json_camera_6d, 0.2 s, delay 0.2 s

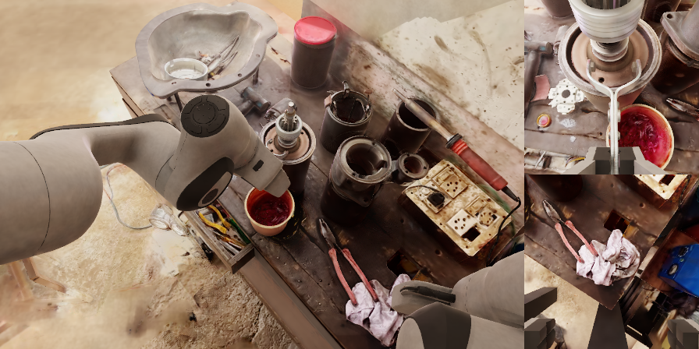R 294 230 568, 2 48 88, 96 23 -15, 78. L -20 -18 766, 21 23 95, 74 60 -31, 5. Camera 912, 0 -47 -88
{"right": {"position": [0.294, 0.230, 0.568], "rotation": [0.267, -0.849, 0.457, 0.963, 0.225, -0.146], "gripper": 0.078}, "left": {"position": [-0.020, -0.018, 0.766], "rotation": [0.644, -0.764, 0.041, 0.735, 0.603, -0.310], "gripper": 0.005}}

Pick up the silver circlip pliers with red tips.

{"right": {"position": [0.294, 0.230, 0.568], "rotation": [0.267, -0.849, 0.457, 0.963, 0.225, -0.146], "gripper": 0.078}, "left": {"position": [-0.019, -0.023, 0.779], "rotation": [0.641, -0.767, 0.017, 0.729, 0.603, -0.324], "gripper": 0.000}}
